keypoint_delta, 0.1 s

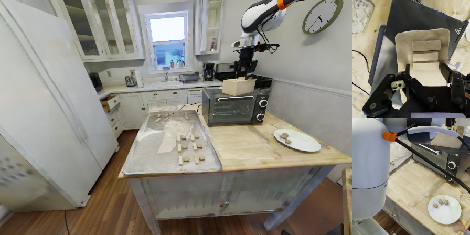R 416 131 738, 0 100 -1, 33 -1 -95, 66. Camera 428, -3 47 88, 100 7 0

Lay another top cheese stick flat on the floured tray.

R500500500501500496498500504
